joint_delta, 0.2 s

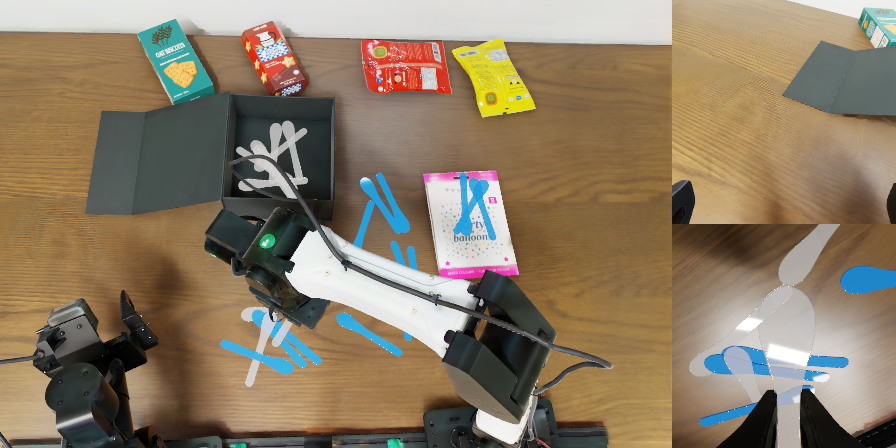R joints 55 111 86 -71 0 92, 201 25 102, -5 -7 -100, -60 -79 9, 11. L joints 11 1 7 -29 -3 -7, 211 304 135, 89 25 -39, 30 -95 8, 90. Camera 31 45 924, 33 -10 -94, -11 -99 7

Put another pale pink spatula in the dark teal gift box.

R499478514503500499489
